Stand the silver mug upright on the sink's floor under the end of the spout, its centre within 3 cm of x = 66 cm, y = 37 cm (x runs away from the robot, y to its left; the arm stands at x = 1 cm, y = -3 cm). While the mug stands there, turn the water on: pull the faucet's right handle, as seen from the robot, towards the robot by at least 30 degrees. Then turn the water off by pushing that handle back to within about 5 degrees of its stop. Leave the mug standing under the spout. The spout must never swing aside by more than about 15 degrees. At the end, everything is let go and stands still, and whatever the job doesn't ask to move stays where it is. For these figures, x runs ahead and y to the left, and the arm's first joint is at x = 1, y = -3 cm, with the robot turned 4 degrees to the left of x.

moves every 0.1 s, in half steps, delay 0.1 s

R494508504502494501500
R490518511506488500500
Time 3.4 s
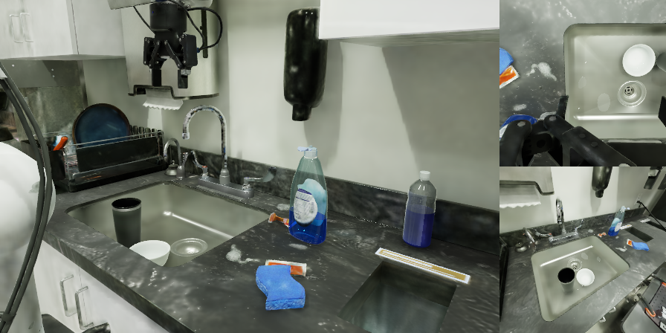C516 R458514440495600497424498565088e416450331

R480534520512474502500
R471548528518464502500
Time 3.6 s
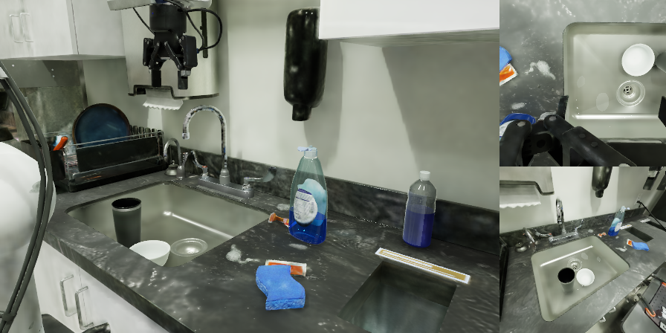C516 R457516442496600499421497562088e416450331

R461558531521456506492
R458562529523454506492
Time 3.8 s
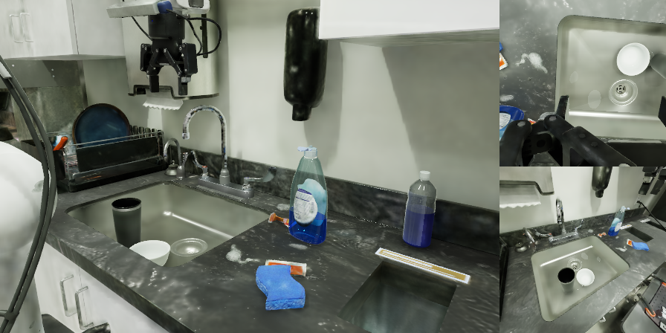C516 R455520445495600502415495553086e416450331

R456562529524452504491
R456560527526452505500
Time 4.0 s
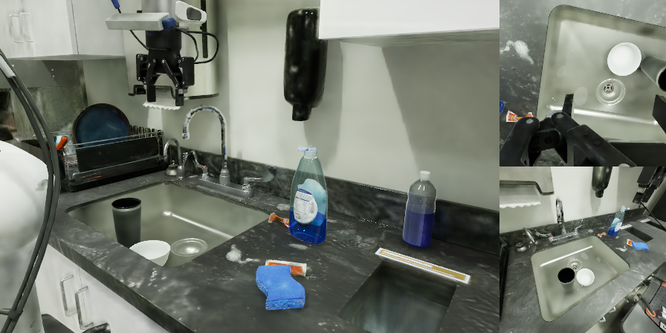C516 R452525448494600507410491543079e416450331

R457558525526450505495
R457558525528450506500
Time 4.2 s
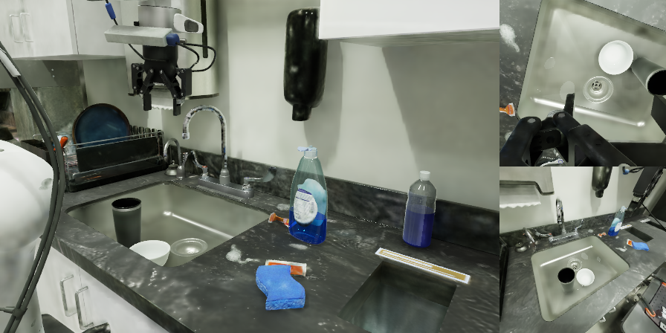C516 R449530451492599511406489531077e417450330

R457558525528450506494
R457558525528450506500
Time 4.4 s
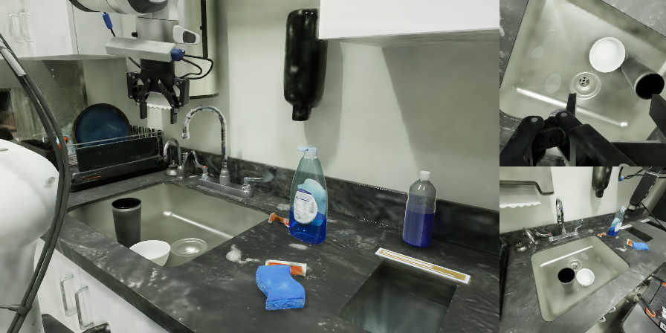C516 R446535454489598516403486518074e417450330

R458558528526450505493
R459560530526450505500
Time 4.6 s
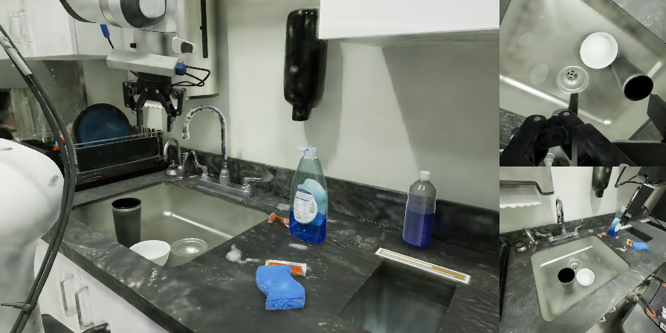C516 R443539456486597521401485505070e418450330

R460560535525450507494
R461562537525450507500
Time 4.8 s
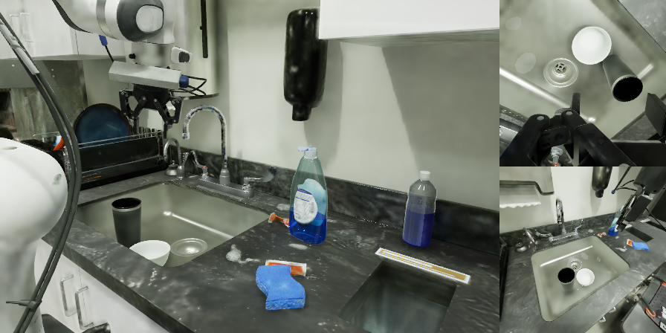C516 R439543458482595524402484492067e419450331

R462564540526450505494
R462564540526452505500
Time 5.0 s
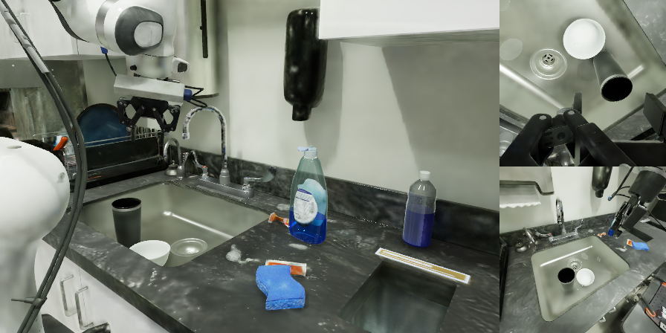C516 R436548461478594527404483479064e421450334

R462564540524452504494
R462562540524452504500
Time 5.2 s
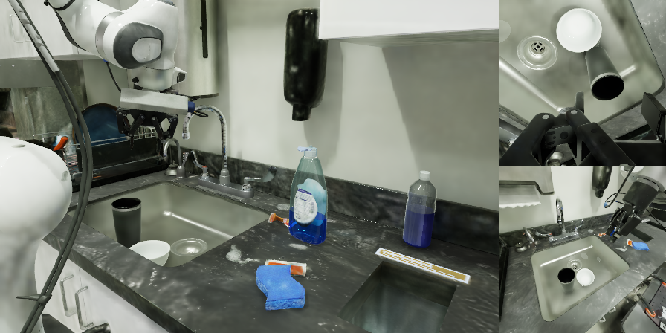C516 R433553463473592530407483467060e422450337

R464562542526450503495
R465562543526450503500
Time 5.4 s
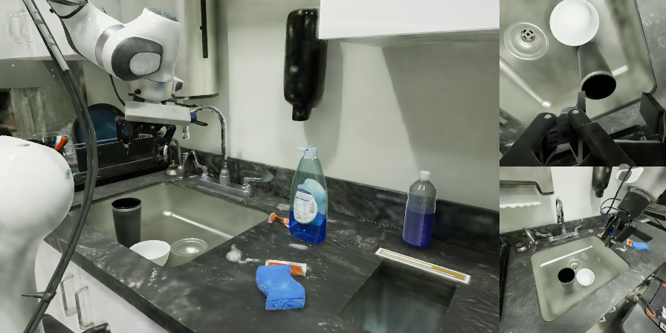C516 R430558466468590531412485455058e423450342

R467562545526450503494
R466560547526452503500
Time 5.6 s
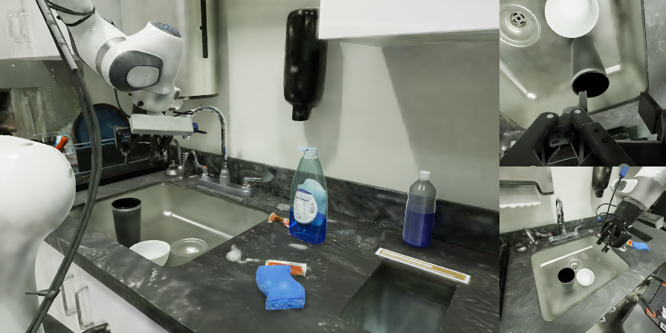C516 R427563467463587532419487443055e424450346

R466560554526452503493
R465562557526452503500
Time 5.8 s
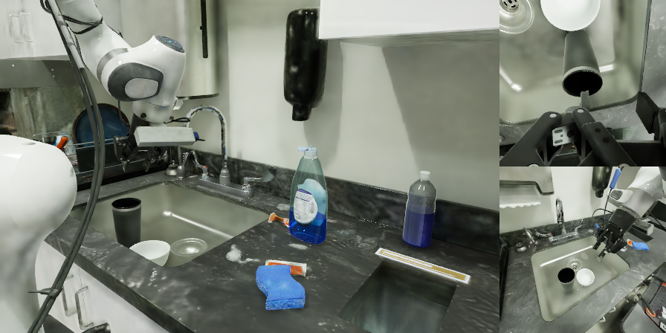C516 R424567469459585532426489433051e425451351

R463566561526452503494
R461572562526452503500
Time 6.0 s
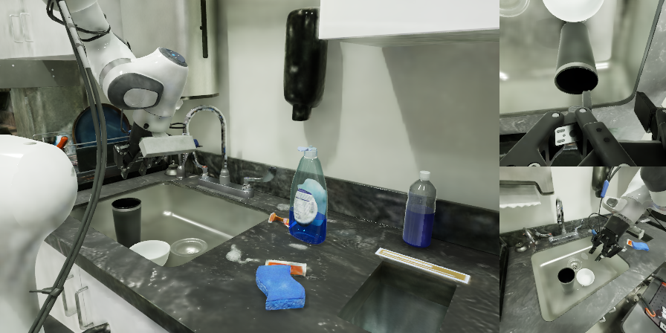C516 R421572472454583532435493425048e425453358

R468554552520464503500
R465552549516472504500
